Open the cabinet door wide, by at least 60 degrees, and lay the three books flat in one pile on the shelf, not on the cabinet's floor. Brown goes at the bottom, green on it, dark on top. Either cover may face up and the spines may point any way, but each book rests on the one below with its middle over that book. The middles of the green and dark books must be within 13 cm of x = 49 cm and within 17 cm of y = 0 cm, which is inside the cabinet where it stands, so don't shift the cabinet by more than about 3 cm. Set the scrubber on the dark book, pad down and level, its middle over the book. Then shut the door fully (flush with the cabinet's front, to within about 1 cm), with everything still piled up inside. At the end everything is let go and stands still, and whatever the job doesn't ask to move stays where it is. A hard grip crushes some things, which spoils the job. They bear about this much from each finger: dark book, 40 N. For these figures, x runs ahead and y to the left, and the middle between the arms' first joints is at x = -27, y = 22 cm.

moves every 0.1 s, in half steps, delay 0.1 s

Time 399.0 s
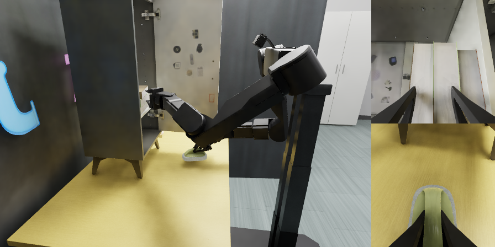C520 R514653559419559493490499599020e629613553 L454572556430500572501600501049e515573449

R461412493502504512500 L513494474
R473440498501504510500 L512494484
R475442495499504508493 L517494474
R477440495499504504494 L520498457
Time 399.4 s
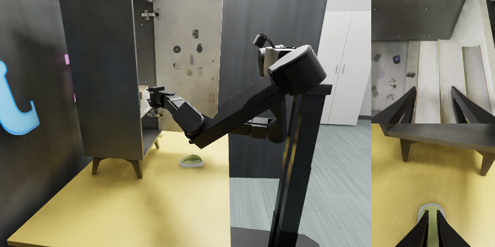C520 R509640559417555495492498600009e626614551 L455569554429499571499600500049e514573446

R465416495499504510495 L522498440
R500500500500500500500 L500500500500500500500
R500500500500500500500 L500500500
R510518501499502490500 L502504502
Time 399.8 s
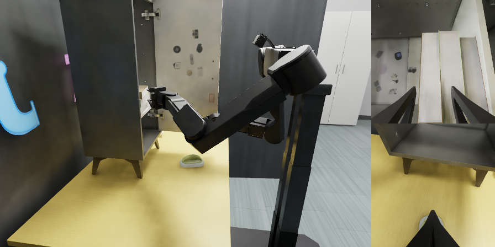C520 R506631558415552496494497600000e623615549 L457569549429500571499600500049e514574440

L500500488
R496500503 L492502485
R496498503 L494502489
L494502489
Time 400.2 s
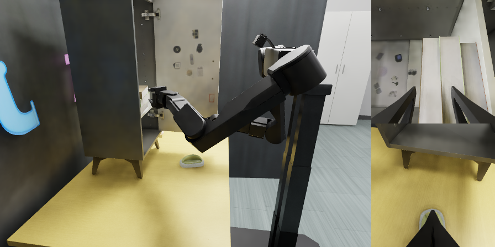C520 R507633558416555496494498600000e624615549 L458569550430499571499600500049e514574441

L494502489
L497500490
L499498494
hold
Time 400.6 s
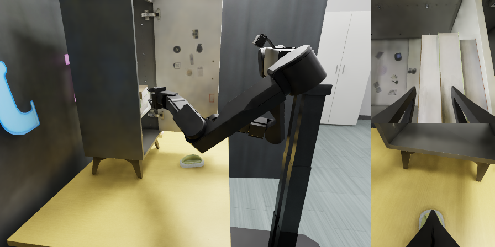C520 R507633559416554497494498600000e624615549 L457569549429500571499600500049e514574440

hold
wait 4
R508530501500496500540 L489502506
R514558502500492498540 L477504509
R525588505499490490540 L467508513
